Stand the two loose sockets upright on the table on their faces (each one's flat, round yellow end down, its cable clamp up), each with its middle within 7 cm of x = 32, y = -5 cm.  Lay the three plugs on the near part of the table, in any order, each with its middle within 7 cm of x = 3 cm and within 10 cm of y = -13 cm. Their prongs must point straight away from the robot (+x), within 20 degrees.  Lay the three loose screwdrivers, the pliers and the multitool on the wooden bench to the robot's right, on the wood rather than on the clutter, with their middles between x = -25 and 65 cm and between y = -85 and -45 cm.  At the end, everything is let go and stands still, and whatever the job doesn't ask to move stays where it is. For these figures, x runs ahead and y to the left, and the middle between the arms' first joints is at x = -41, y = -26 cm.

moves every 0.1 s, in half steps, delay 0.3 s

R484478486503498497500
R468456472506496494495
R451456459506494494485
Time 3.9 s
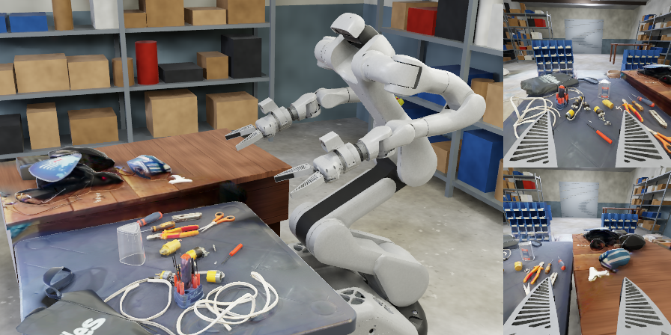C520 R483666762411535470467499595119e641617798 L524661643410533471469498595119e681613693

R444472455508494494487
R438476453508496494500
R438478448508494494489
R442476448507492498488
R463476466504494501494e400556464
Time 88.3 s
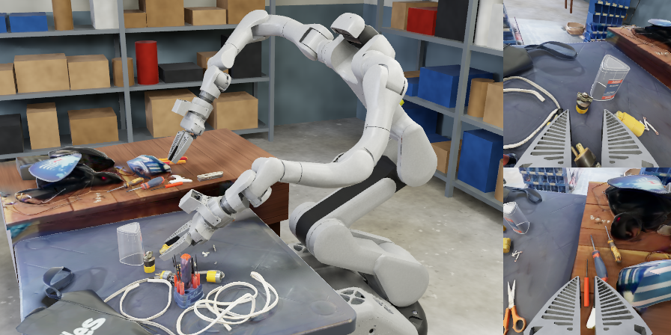C520 R430676742452582468446501584023e513573835 L440701620429568521508479597056e578636627

L547474504511484468500
L569482484508478460500e495356424
L589486489506470453500e492368438
L604486495505462449500e491390454
L593486518502454446496e478422477
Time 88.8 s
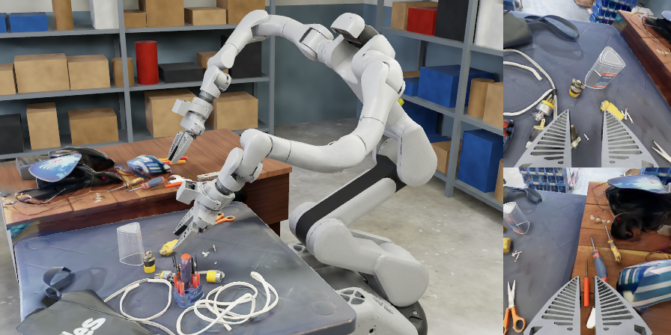C520 R430676742452582468446501584023e513573835 L447696624445579525495467594056e571623620

L580488543499448444500e465418485
L554486562494440447500e447384488
L538488571489432447500e420342499
L530494570487422448500e397312521
L529506555481414451500e377306552
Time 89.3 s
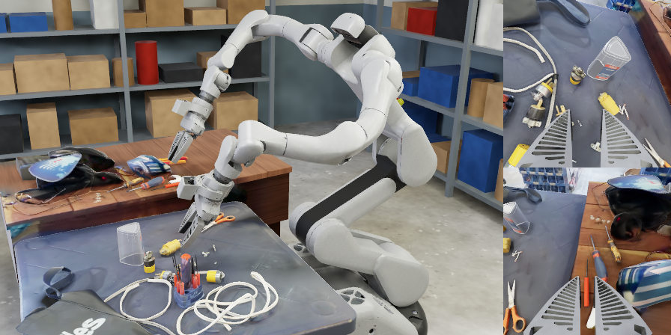C520 R430676742452582468446501584023e513573835 L450696629453586519479468592052e567610615

L546514514484422456500e402334550
L538520494479422463500e403360569
L515512486475430474500e406388585
L485492495476448489500e420422588
L455480507483470505500e448464569
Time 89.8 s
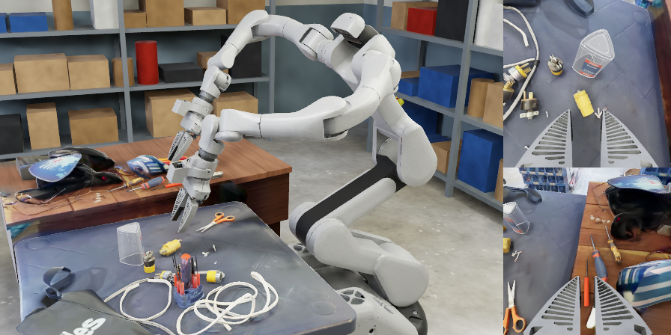C520 R430676742452582468446501584023e513573835 L446696648465594505451477584052e552591620

L461498514492486506500
L481516510496490501500
L490518509497492501500
L493516508497492501500
L494514504498494499500
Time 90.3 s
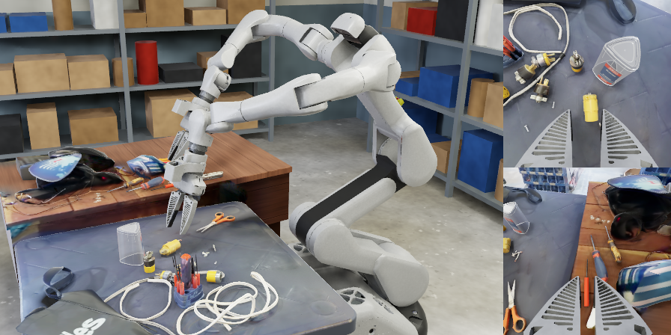C520 R430676742452582468446501584023e513573835 L443699648473595482425491565052e538579635

L496512505498496499500
L499512504498496499500
L497512503498494499500e488502523
L496510505498494499500e489502524
L492500506
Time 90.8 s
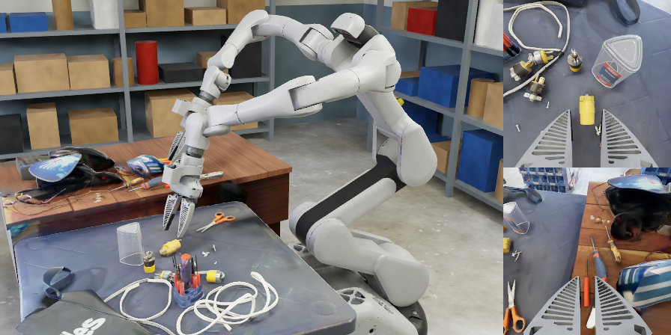C520 R430676742452582468446501584023e513573835 L441702649474594478422492562052e535581641

L497498503
hold
hold
L494520494
L489540488
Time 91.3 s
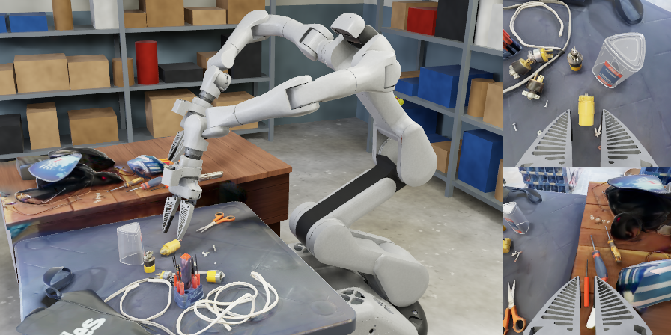C520 R430676742452582468446501584023e513573835 L440704649474594476420493560052e533582644

L493548489
L493544491
L492536493
L495530496
L498520499
L500512500
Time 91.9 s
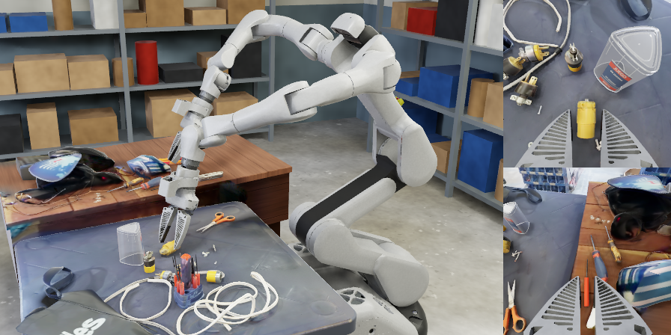C520 R430676742452582468446501584023e513573835 L437712646474594477419493559052e531587649

L500506500500502500495e504510495
L501504498500502500495e503508492
L508506496499500497492
L505504498498502499492
L502502501500502500492
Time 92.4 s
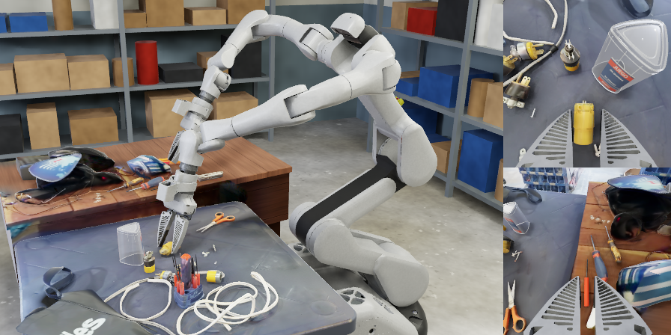C520 R430676742452582468446501584023e513573835 L436715646474594477420492559048e531590651

L501500498500500500492
L500500500500500500492
L499500502500500500495
L500500500500500500495
L505484504500500500506
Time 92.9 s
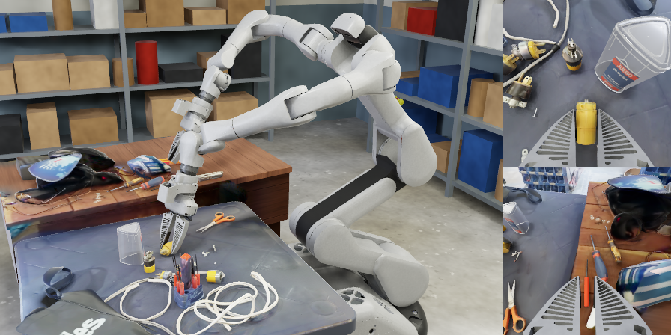C520 R430676742452582468446501584023e513573835 L437716646474594477420493559037e531591650

L508470507
L511442510
L516424514
L507448509
L498478499
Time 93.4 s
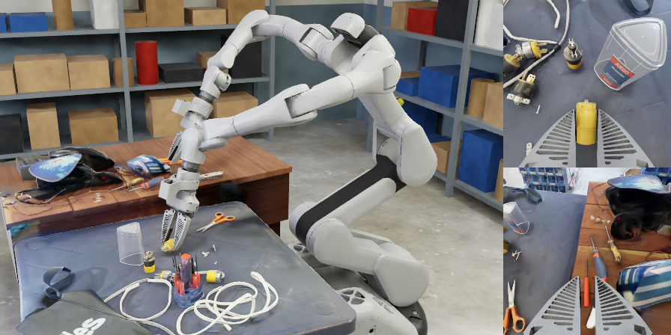C520 R430676742452582468446501584023e513573835 L438712647475594477420493560036e532589648

L501496498
L503498499
hold
L532502492
L560504487
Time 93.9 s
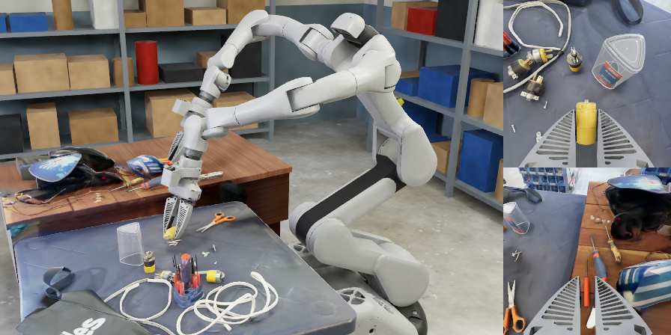C520 R430676742452582468446501584023e513573835 L440704649474594477420493560036e534583642

L545502488
L544500484500502500500
L557502482
L564502480500504500500e536476453
L565500479498512499500e537470456
L561496484500518500500
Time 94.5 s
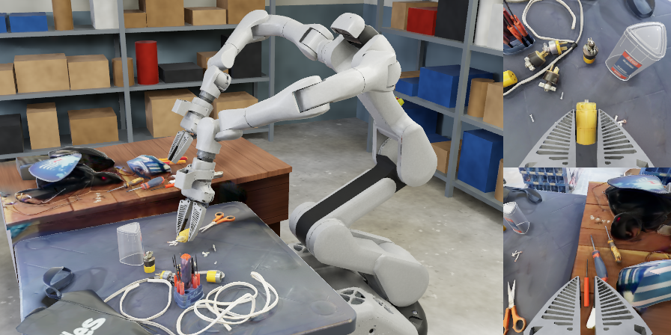C520 R430676742452582468446501584023e513573835 L452705647475594477421493560036e539580633

L559496483499518502500
L566500483498520499500
L567500486498524499500e541464468
L562500486500524500500e539460474
L551488488499524502500
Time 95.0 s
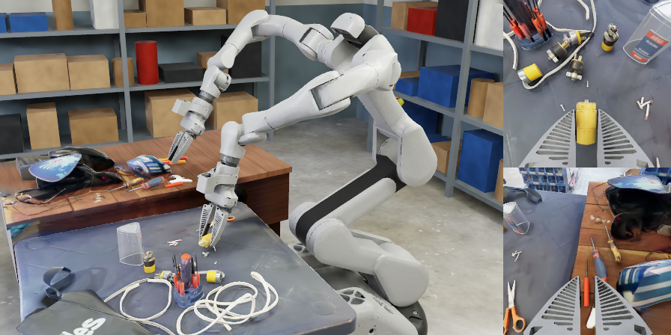C520 R430676742452582468446501584023e513573835 L469707642473594479429495570036e550575622

L558492487498526499500
L559498489498524499500
L560500487500522500500
L563500489500522500500e554480475
L552498491500518500500e542480483
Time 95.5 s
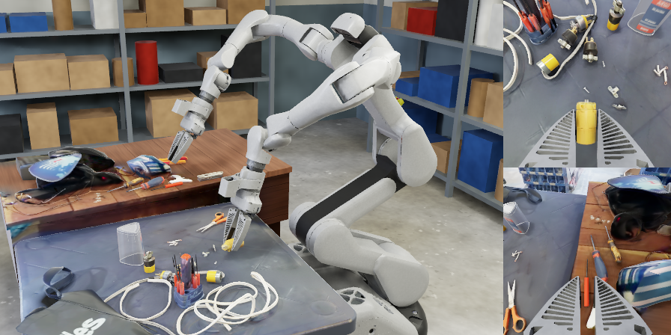C520 R430676742452582468446501584023e513573835 L487709639471594483445498584036e561569614

L534492493499516504500
L534498493499514502500
L533500497500510500500
L518498498499506502500
L513506500499506502500
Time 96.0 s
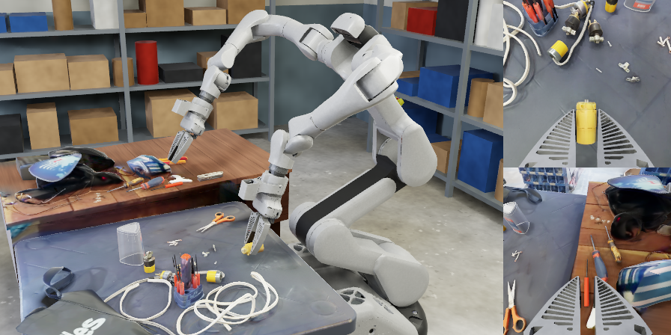C520 R430676742452582468446501584023e513573835 L502710635469594487460499592036e573566608

L513512500
L512514502500506500500
L510512501
L508510501
L504510501
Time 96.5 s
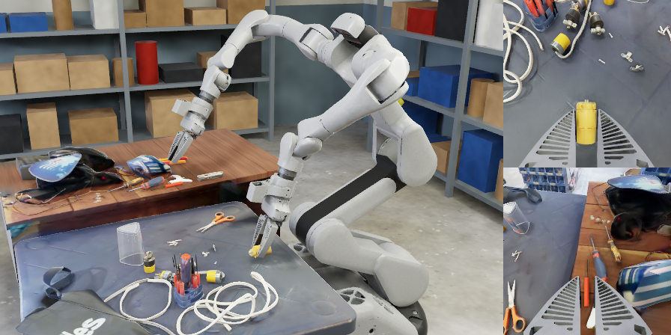C520 R430676742452582468446501584023e513573835 L506711634468594488464500593036e578567606

L504514501
L500514500
L498512499
L496506499500502500515
L496502501500502500515
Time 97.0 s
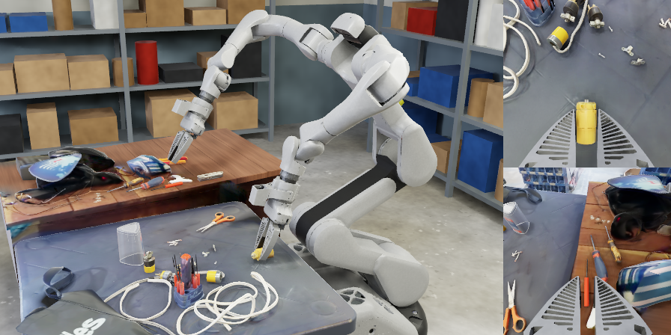C520 R430676742452582468446501584023e513573835 L508714635468594488466500594036e578569606

L497500501500502500509
hold
hold
hold
hold
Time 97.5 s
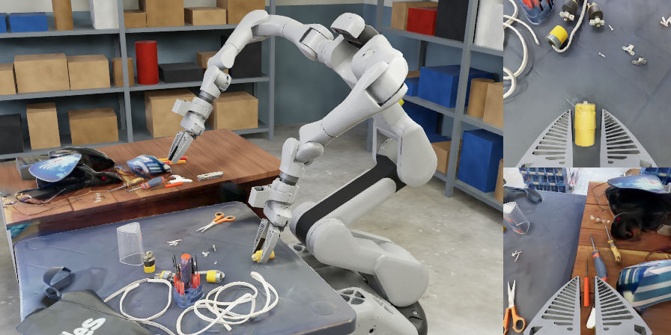C520 R430676742452582468446501584023e513573835 L508715635468594489466500594049e577569606

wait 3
L502476501501500496500
L506452502505500493500
L504450501509500482500
L502462501515500471500
L496470494515502469500
L496476492513504469500
L493482491514504467500
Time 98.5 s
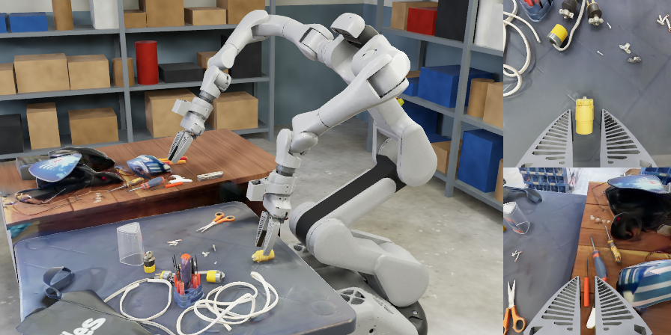C520 R430676742452582468446501584023e513573835 L510708636478597494466498594049e576563608

L493488489515504465500
L495498490512502472500
L496508494509502480500e438538537
L499510497509502482500
L503510499506500483500
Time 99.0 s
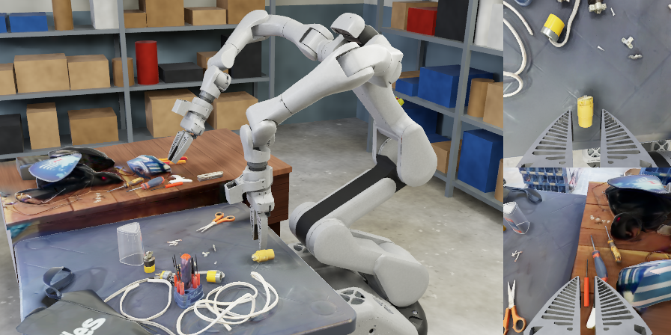C520 R430676742452582468446501584023e513573835 L507703634506599508467494594049e558558619

L503506503503500491500
L502504507
L500502506
L499500504
hold
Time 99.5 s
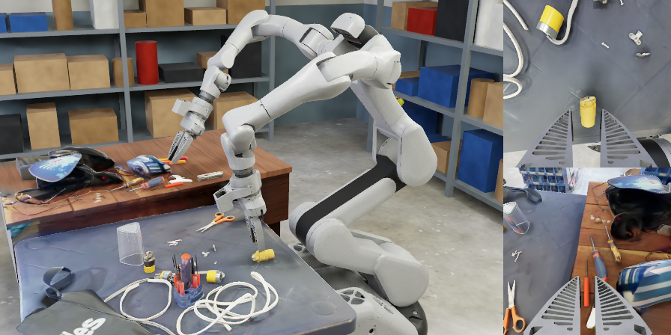C520 R430676742452582468446501584023e513573835 L507704632517598513467494594049e547566626

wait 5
L504520506
L509540510
L511546506
L509544503
L508536501
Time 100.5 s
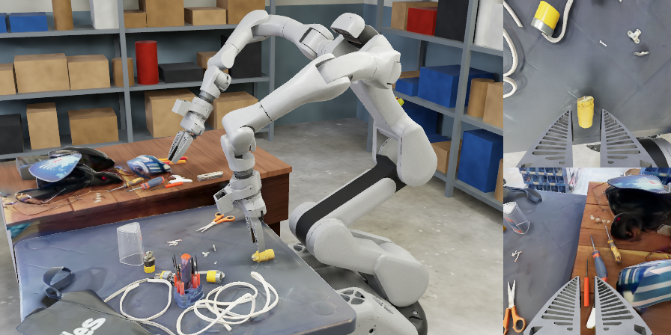C520 R430676742452582468446501584023e513573835 L507706634518597514467493594049e546567626

L506530500
L503520499
L501512496
L498506495499500502495
L498504495499500502495
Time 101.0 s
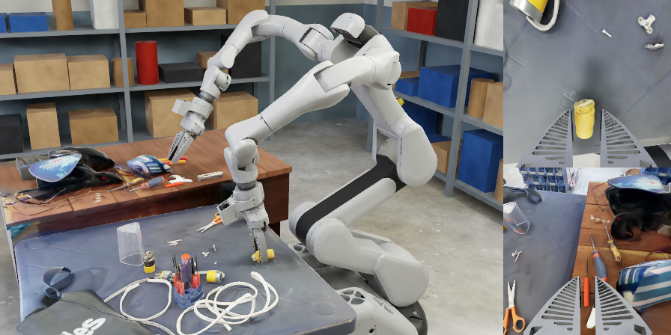C520 R430676742452582468446501584023e513573835 L509715635518597514467492594049e546572626

L500504494497500501492
L500502494497500501492
L500502494498500499492
L498500495498500499492
L501500498500500500495
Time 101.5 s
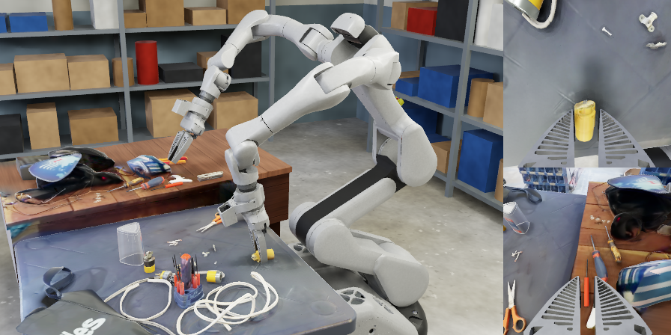C520 R430676742452582468446501584023e513573835 L509716636517597514467492594040e546572626

L503500499500500500495
L499484497500500500506
L493468495
L489442494
L486424491
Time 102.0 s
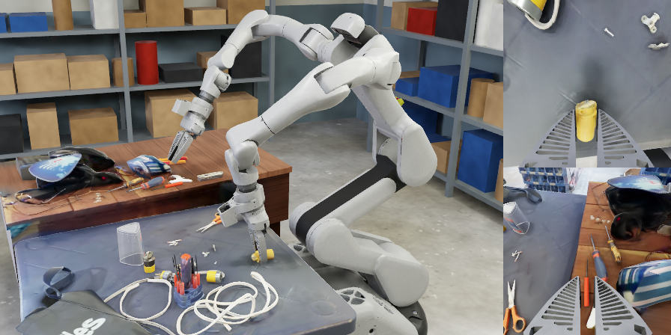C520 R430676742452582468446501584024e513573835 L509716635517598514467493594037e546572626

L487448495
L492480497
L498496499
hold
hold
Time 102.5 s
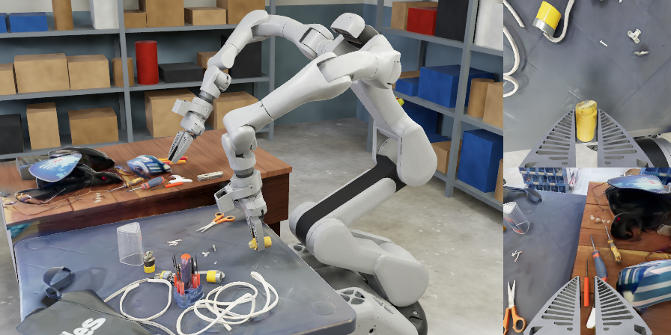C520 R430676742452582468446501584024e513573835 L507704633517598513467493594037e548565625

hold
L470486500497500514500
L443474499494502528500
L454480498496502522500
L449490499498500525500
L433498497494502534500
L426496499492502540500
L429494502492502540500
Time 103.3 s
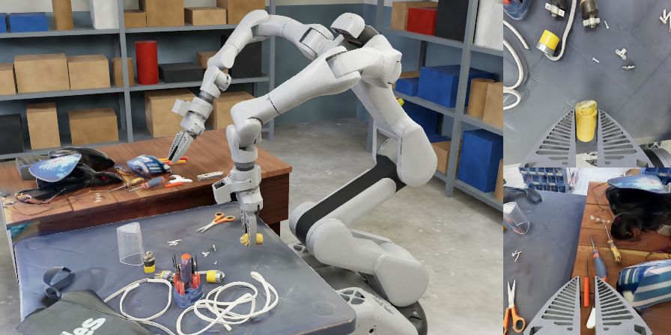C520 R430676742452582468446501584024e513573835 L499701633504599511469491595037e554561621

L431494503493502542500e562524456
L433496504493502542500e559534459
L447504500493500538500
L446502502493500538500
L444500501490500539500
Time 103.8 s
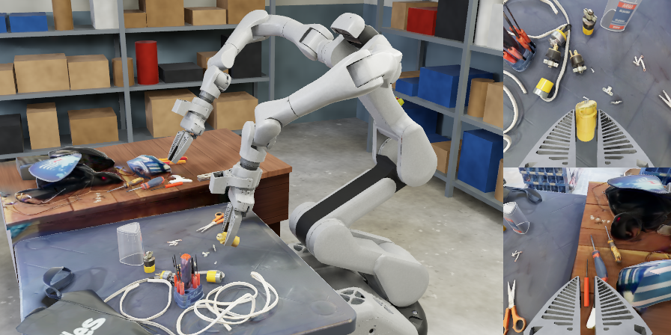C520 R430676742452582468446501584024e513573835 L481700632470595503476489596037e567562612

L446502504490500539500
L447504505491500537500
L447504505491500537500
L447504505489500536500e489572500
L447506506489500536500e480580508
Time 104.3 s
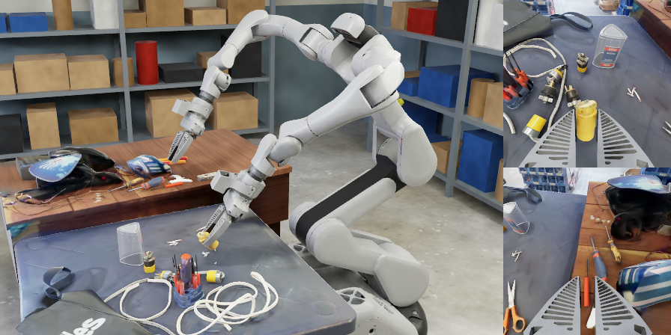C520 R430676742452582468446501584024e513573835 L466699631439579496481490598037e573572607

L451520502490500535500
L446518504489500536500
L442518507490500535500
L452524510492500527500
L462524510493500521500
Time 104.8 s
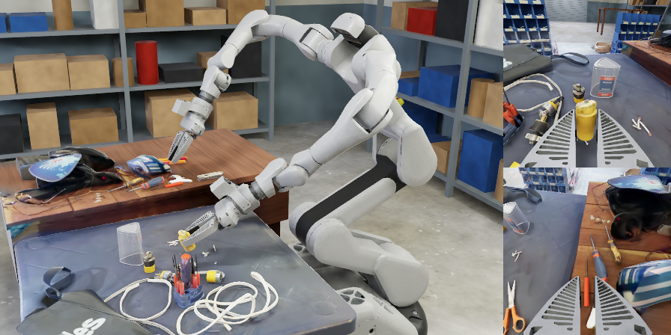C520 R430676742452582468446501584024e513573835 L450698630416553488483495598037e568589609

L481514510496500511500
L490518509497502508500
L487518506496502511500
L491522507496500511500e498552525
L494520511499502508500e501544520
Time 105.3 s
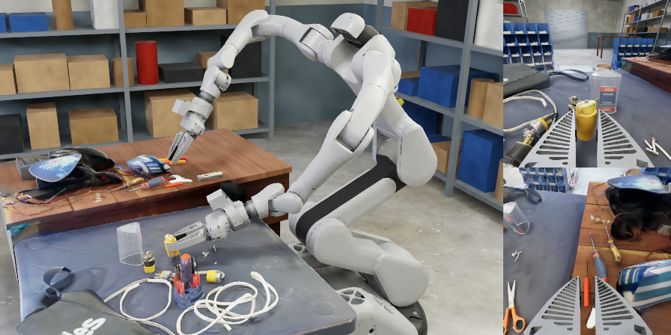C520 R430676742452582468446501584024e513573835 L440702630408535485483499599037e559606618

L502522507499500504500
L500514506
L497508508
L498508506
L498510506
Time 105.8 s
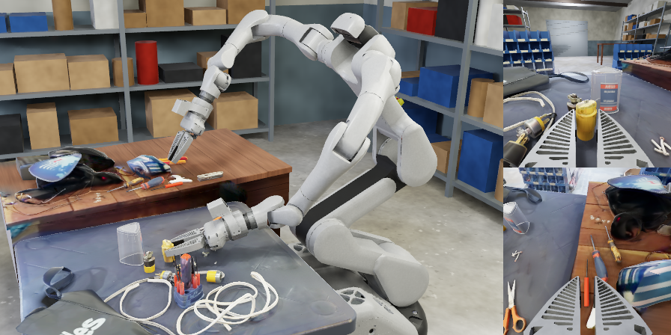C520 R430676742452582468446501584024e513573835 L438706631406529483483500598037e558615623

L501508504
L501502503501502503523
L499498502501502503523
L499498502502500501514
hold
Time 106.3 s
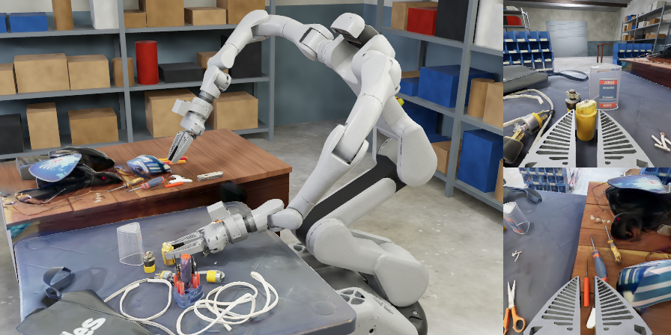C520 R430676742452582468446501584024e513573835 L438709631406528484483500599041e558617625

hold
hold
hold
hold
hold
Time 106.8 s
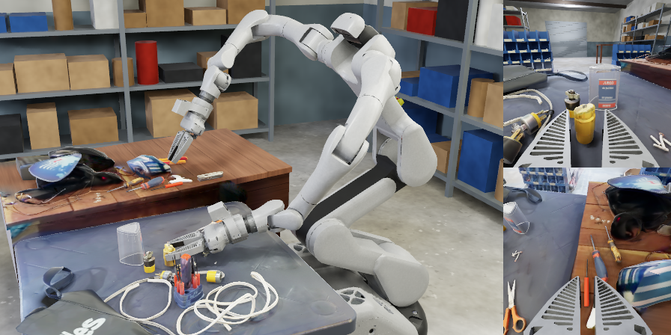C520 R430676742452582468446501584024e513573835 L438709631405528484483500599058e558616624

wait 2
L520484505501500496500
L540468508505498493500
L538468501510496483500
L527474495516496472500
L521478488518494468496
L517478487517494470500
L517484487517492470495e532434471
L516486485515492469500e527442478
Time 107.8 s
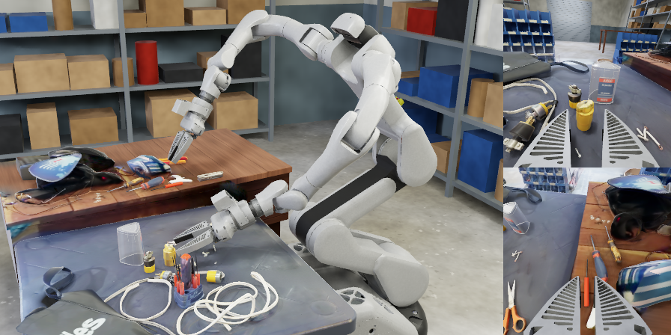C520 R430676742452582468446501584024e513573835 L446705632412544485479492598058e563603615

L523498483516492467500
L519494483516492467500
L515490482513490469500
L514492478511490468500
L514494479511490470500
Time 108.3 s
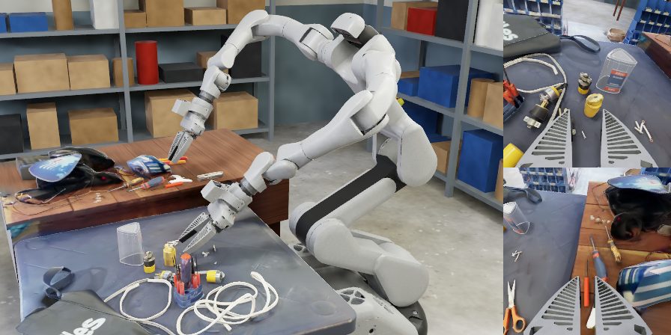C520 R430676742452582468446501584024e513573835 L452703629430570488468483593052e568587609

L511494481509490476500
L510496484505494480500e482490508
L509500486503496484500
L515514488503494484500
L513514488503494486500
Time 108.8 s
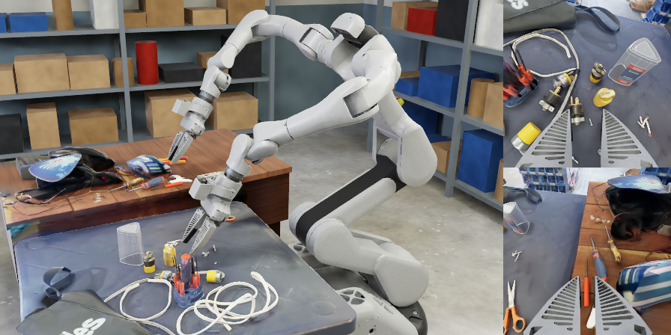C520 R430676742452582468446501584024e513573835 L455701625450586492455482587052e564577611

L508508488503496486500
L508508488503496486500
L503502492501498492500
L501502496
hold
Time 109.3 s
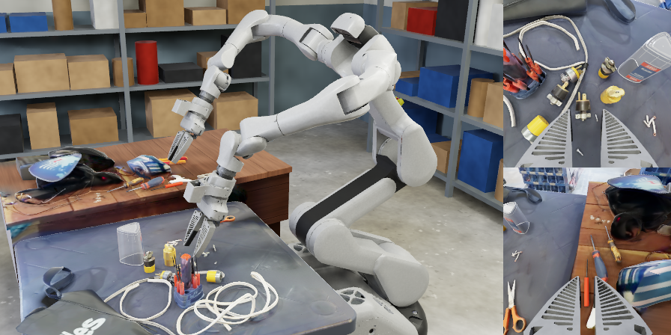C520 R430676742452582468446501584024e513573835 L457703623462592493448485584052e560577613

L503500497
L503500497
L503502497
hold
hold
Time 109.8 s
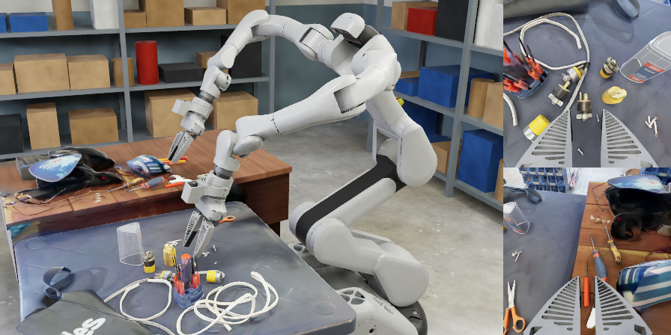C520 R430676742452582468446501584024e513573835 L457703622464593493447486584052e558576615

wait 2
L498510499
L494520500
L491526501
L492528499
L492526497
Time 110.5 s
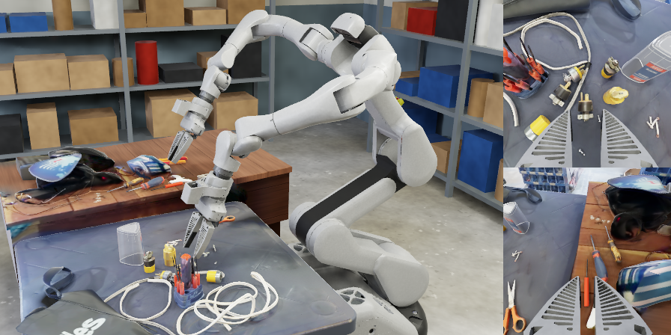C520 R430676742452582468446501584024e513573835 L457704622464593493447486584052e557577615

L492524497
L492522497
L494522498
L494520498
L496518499
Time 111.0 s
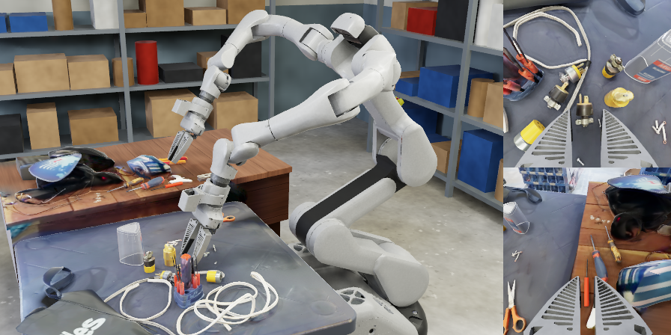C520 R430676742452582468446501584024e513573835 L455710622464593493447486584052e554580617

L496516499
L496514499
L496512499
L498510499
L501508498500500500495
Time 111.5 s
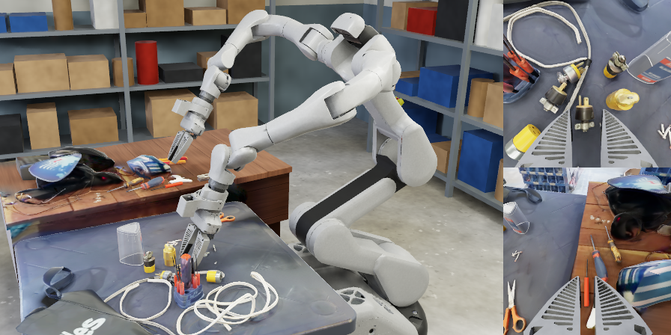C520 R430676742452582468446501584024e513573835 L454713621464593493447486584052e552582619

L504506495500500500495
L503504497500500500492
L501504496500500500492
L501504498500500500492
L503504499500502500492
